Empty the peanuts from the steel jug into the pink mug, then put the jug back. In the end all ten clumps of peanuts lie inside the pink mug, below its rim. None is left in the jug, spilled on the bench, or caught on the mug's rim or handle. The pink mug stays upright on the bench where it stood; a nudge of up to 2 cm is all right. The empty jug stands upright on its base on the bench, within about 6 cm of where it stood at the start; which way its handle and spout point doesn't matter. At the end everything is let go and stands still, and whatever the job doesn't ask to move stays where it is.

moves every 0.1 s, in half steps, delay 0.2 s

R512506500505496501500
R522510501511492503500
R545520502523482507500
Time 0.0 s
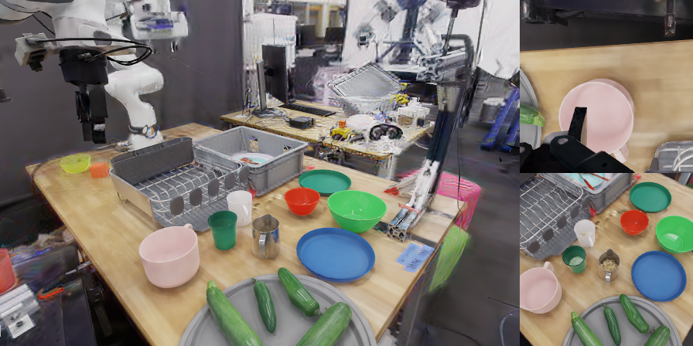C526 R417549385497596473435519574089e356446308

R562530499531476510500
R574538496538472513500
R576542495542470512500
R577544497544468511500
R578544498546468510500
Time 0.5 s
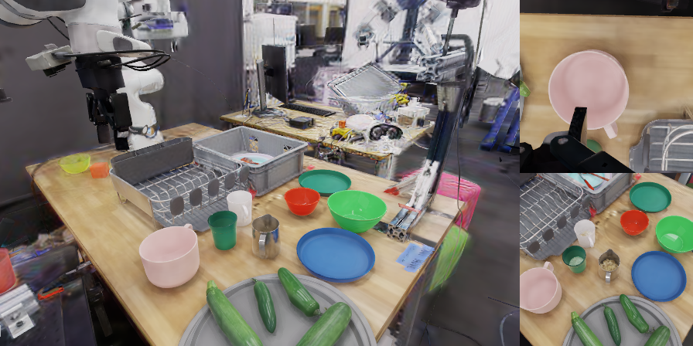C526 R427552386496599487427506568089e358445307

R579544500544468509500
R580544502544468509500
R581544504545468506500
R583544507544468504500
R560534507532476502500
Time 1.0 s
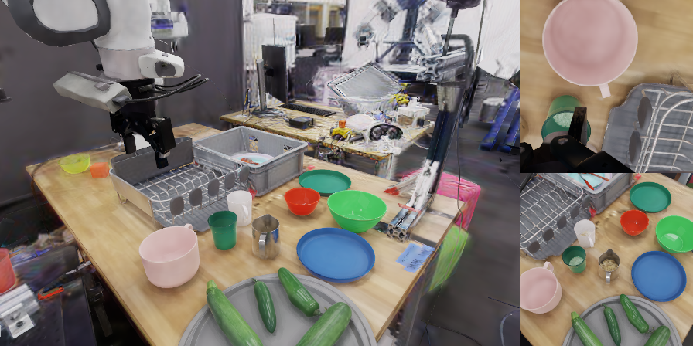C526 R443559385490598514415484551089e366444307

R565532508530476499500
R573530513533472497500
R564524514529478497500
R577530508527476496500
R586534508528474493500
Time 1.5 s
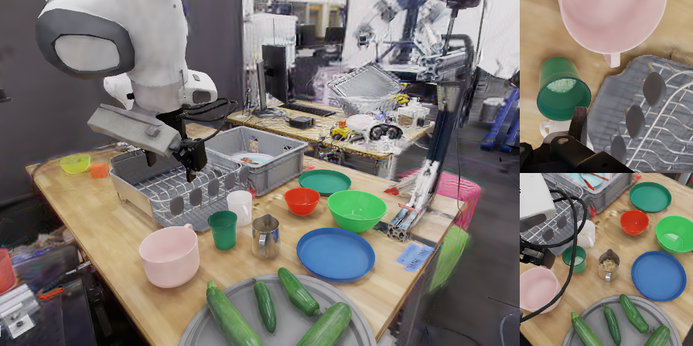C526 R454566384484593534409473531089e377443311

R575530509524478493500
R580536506524476493500
R583538507526472494500
R577532508524474493500
R586538505524472490500
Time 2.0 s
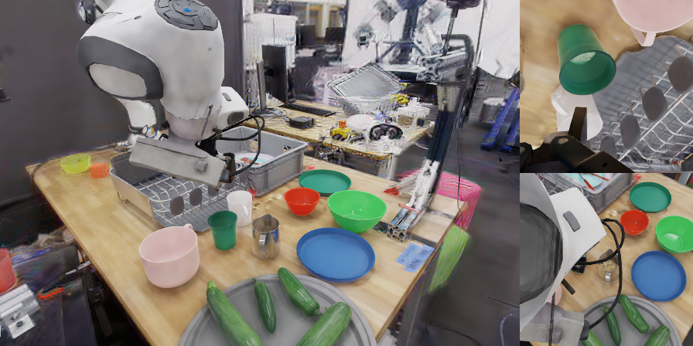C526 R466571384482587547405473515089e389444320

R591542505523470489500
R584538504522472490500
R589544501521470488500
R593548501522470487500
R585544503522472487500
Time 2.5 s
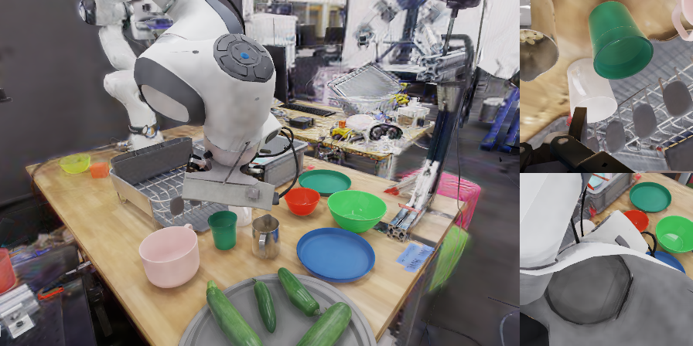C526 R479578385479580556403478495089e403449335

R586550505522470487500
R584552509520468486500
R579550512520470486500
R560536511516478491500
R548534514514480492500
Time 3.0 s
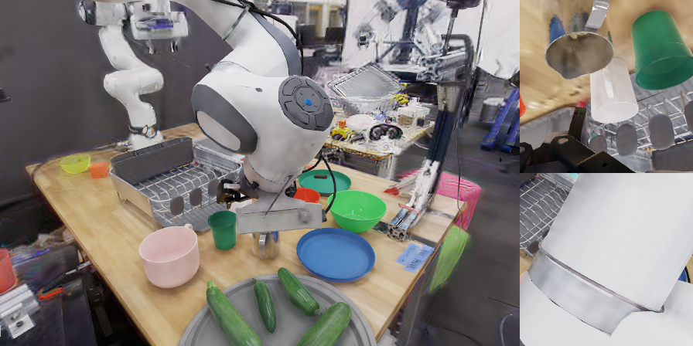C526 R493586384475576561404487476089e417458345

R539530514514482492500
R535526517514484492500
R531522514513486495500
R528520512511488496500
R525516511511488496500
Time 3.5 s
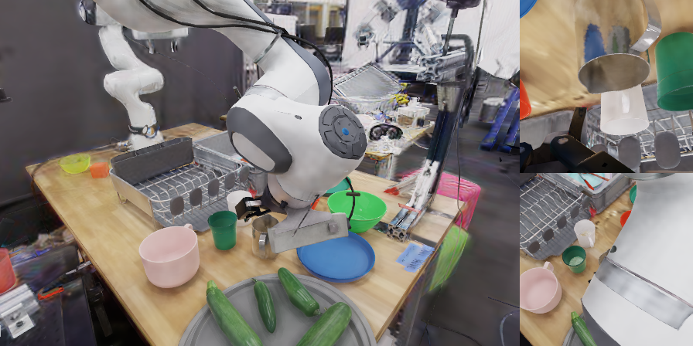C526 R500593385472574561407494465089e426467348

R522512510511490496500
R519510512511492496500
R516510511510492497500
R514510513510492497500
R512506512511494498500
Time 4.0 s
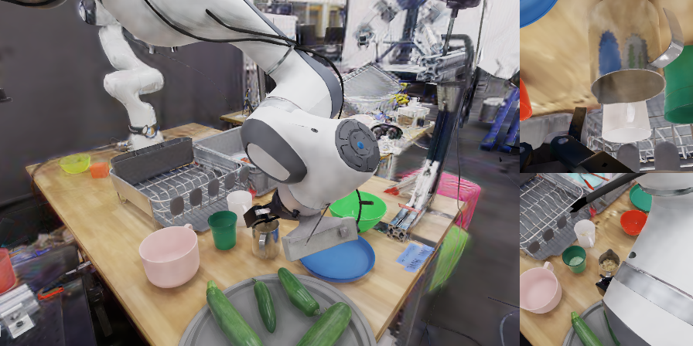C526 R503596386470573561409497459089e430471349

R508502509509496499500
R507498508509498499500
R506496506509498499500
R506494506509500499500
R506494506507500500500
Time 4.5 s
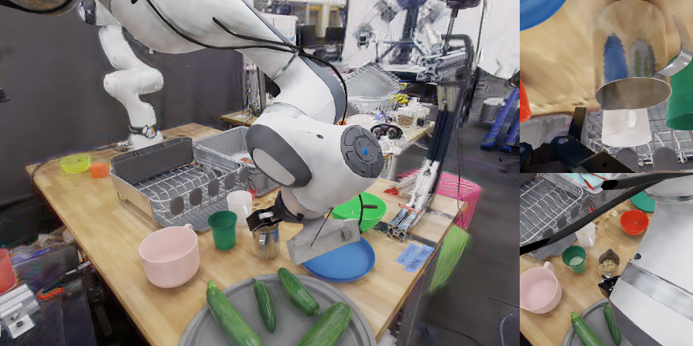C526 R504598386469573561410498457089e432473350

R505496504
R504498502
hold
hold
hold
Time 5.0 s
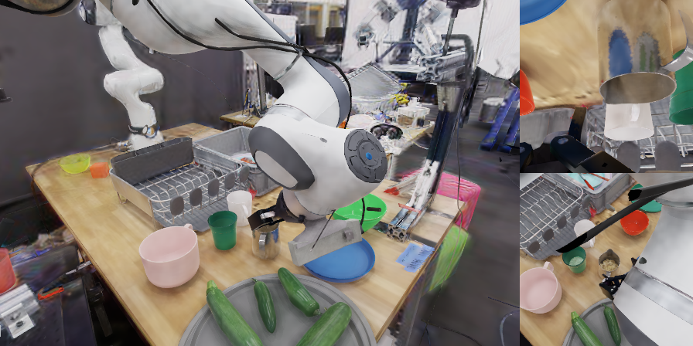C526 R504597387469571563410499457089e433474349

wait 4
R496512509
R493524520
R486542536
R483554542
R487558540
R488554535
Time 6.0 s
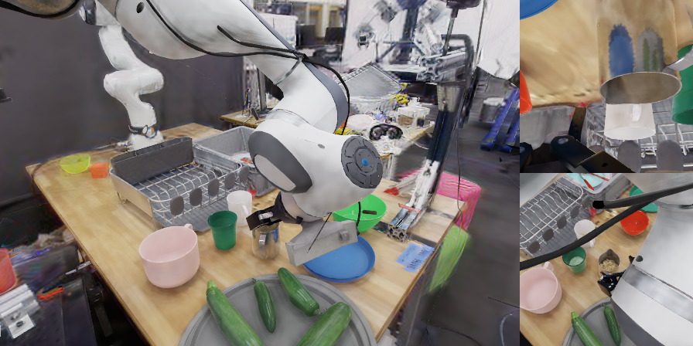C526 R503600390468569565410499456089e433475350

R491544528495500496500
R495536524497500495500
R499530519497500495500
R502522511497500495500
R502520508495502496500
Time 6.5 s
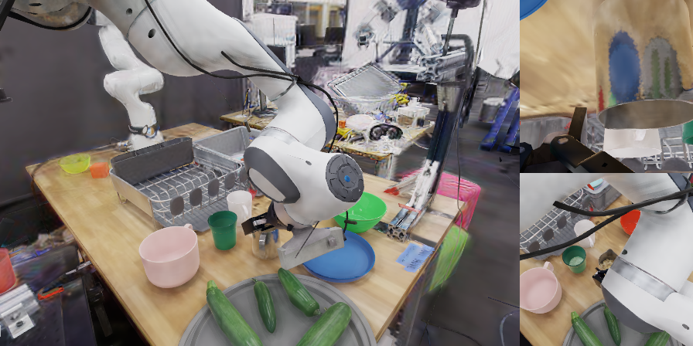C526 R499608397467569565410498456089e435479353

R501520509495502496500
R500520512495502496500
R498522513495500496500e500502500
R499520510494500494500e500500500
R500518507495500496500
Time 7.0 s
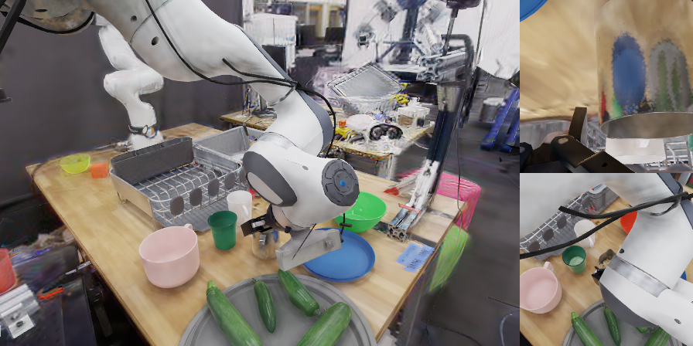C526 R499610399467569565410499456089e435480354

R502512499
R503508494
R505506493
R505506493
R501506495
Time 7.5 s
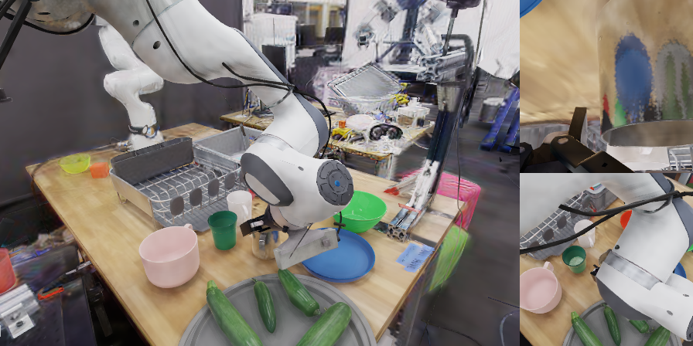C526 R498612401468569565410499456089e435480354

R500504496
R497502495
R495500496
R496500498
R496498498
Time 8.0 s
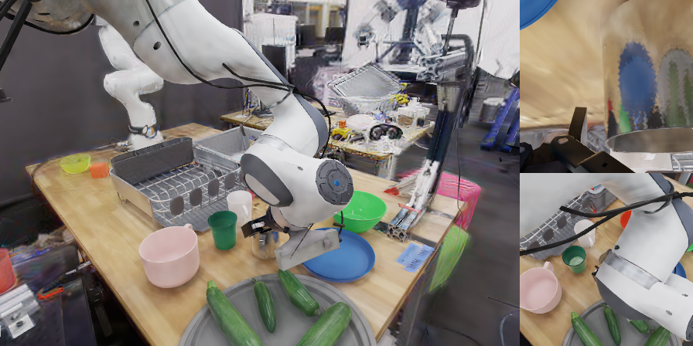C526 R499612401469570564410500457089e436480354

hold
hold
hold
R497498499500502500460
R497498499500502500460
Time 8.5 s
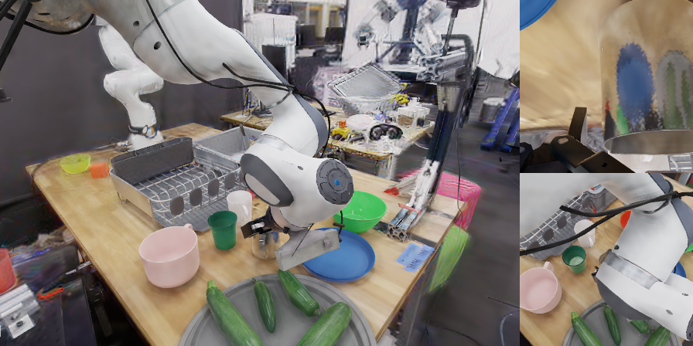C526 R499613400469571563410500456089e436480354

R497498499500502500460
R497498499500500500460
R497498502500500500460
R497498502500500500460
R497498502500500500460
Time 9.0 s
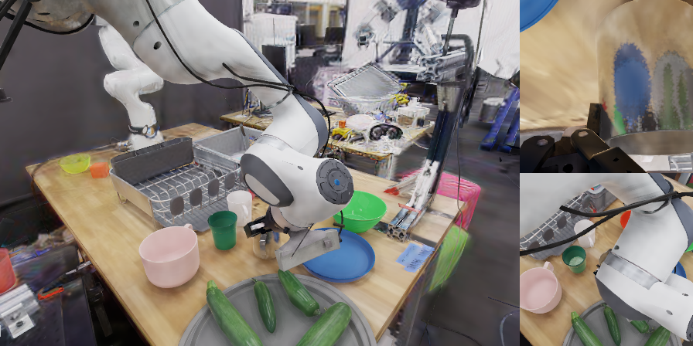C526 R499613400469571563410500456072e436480354

R497498502
R497498502
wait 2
R500478500
R500458500
R502424499496494498490
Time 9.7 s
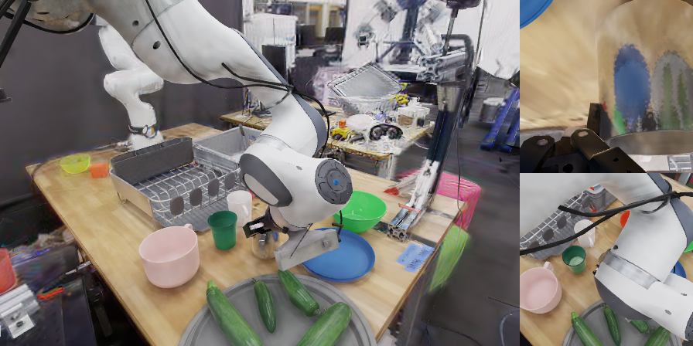C526 R499613400469571563410500456072e435480353

R501398497494486494490
R498388497489474490490
R494388497486466487490
R488396495482460485490
R484406493480458486490
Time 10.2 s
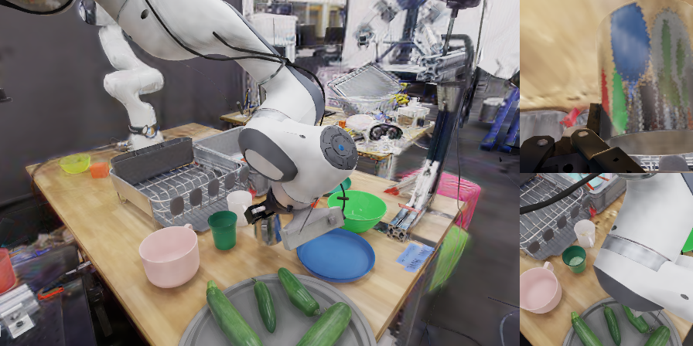C526 R500601400467574558414503449072e431473352

R481412488480456486490e457458493
R479416484479456484490e457460490
R472424477479456484490
R462430474480456486490
R446446467480456486490
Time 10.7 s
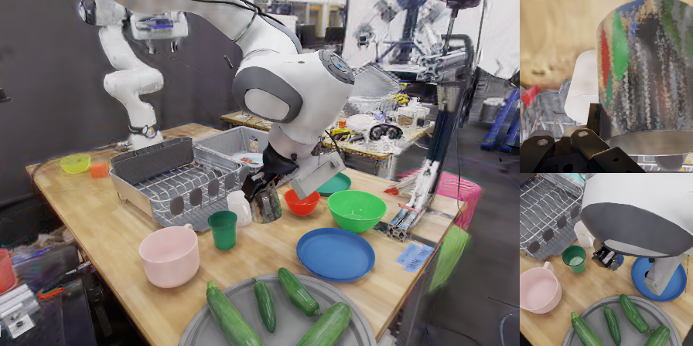C526 R497585398464585539432505426072e422464350

R435460459482456485490
R428476452481454483490
R428486447483454482490
R428496447483454480490
R430502448483454480490
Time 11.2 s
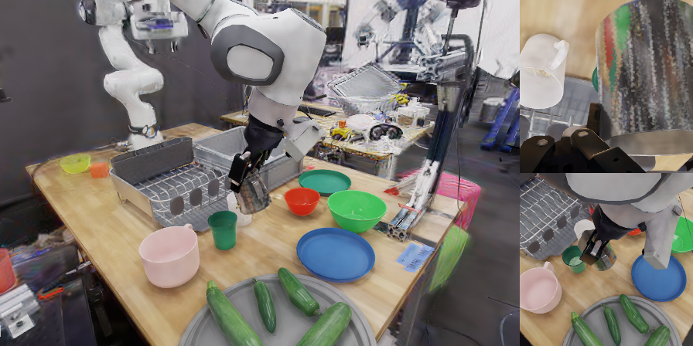C526 R487577393465592516456499410072e412457347

R430506448483454480490
R431508450484454481490
R438510453486456480490
R447510457488462484490
R456506465492468486490
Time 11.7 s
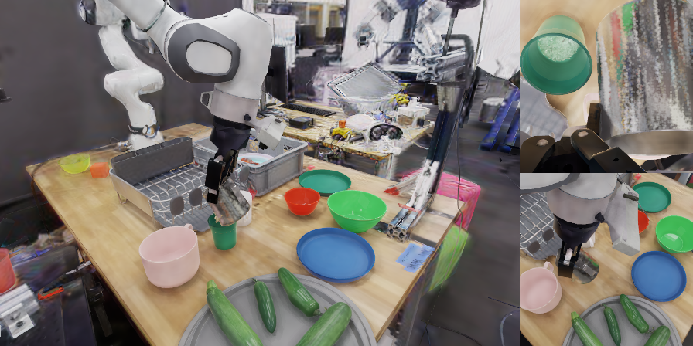C526 R474580385475597494485490402072e402450342

R467504471493474488490
R477502476494480490490
R484500481495484491490
R489498485496488493490
R493496488496492493490
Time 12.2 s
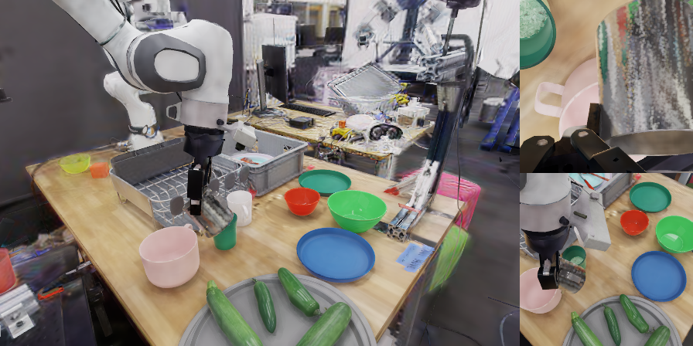C526 R465583379485597484505484401072e396447337

R496496489496494493490
R497496490496494493490
R497496490496494493490
R500494496497498495490
R503492498
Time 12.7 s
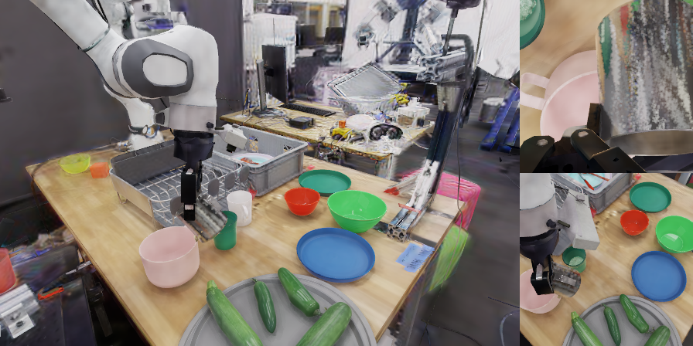C526 R462585377489597480513482402072e394446335

R509490499
R511488498
R513488499500504496490
R511490498
R509492499
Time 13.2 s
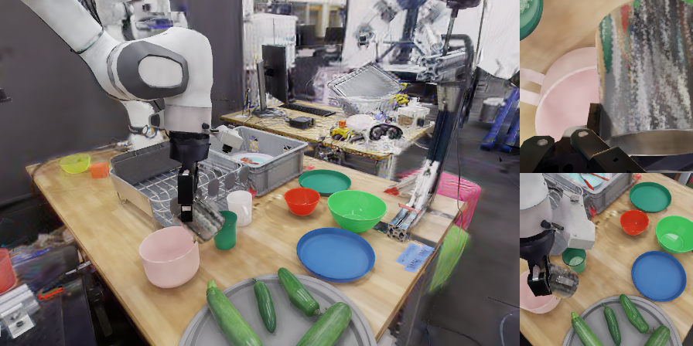C526 R461585376491597479514481403072e393446334

R506496499
R505498497
hold
hold
hold
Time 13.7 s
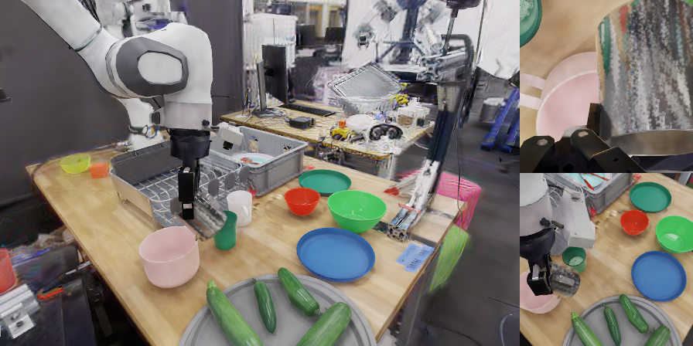C526 R462584376492598480512481403072e393445333

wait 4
R500502500499500494490
R500504500497500488490
R497508502496500473490
R489512504497500460490
R477516504498500453490
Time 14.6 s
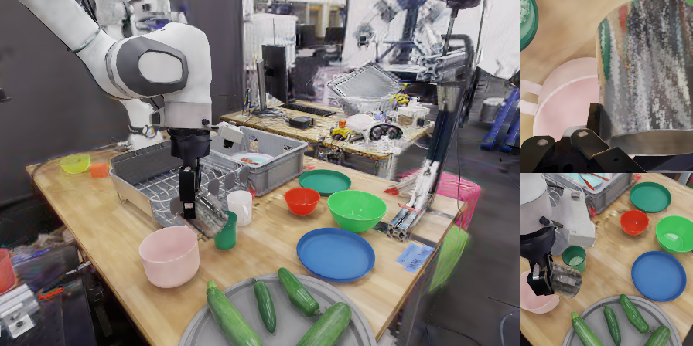C526 R464584376496597478512478403072e392445333

R465516504501500451490
R463516503501500451490
R463516503501500451490
R464518502501502451490
R465522504501502451490
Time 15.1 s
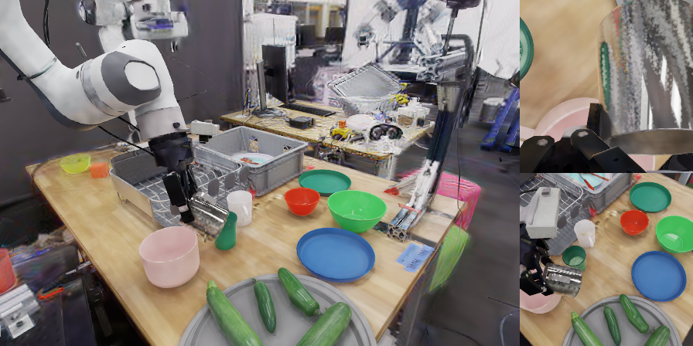C526 R463587376527592473505471405072e390445331

R467524503500500449490
R469528502497500448490
R472528500495502447490
R473528502493502448490
R478522501493502448490
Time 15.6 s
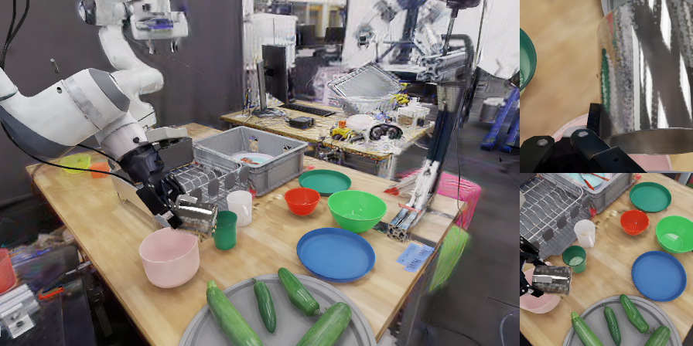C526 R459589377557577473495471405072e388445334

R479514500493502448490
R482510501492500451490
R485506502493500453490
R488506503493500456490
R489508504492500458490
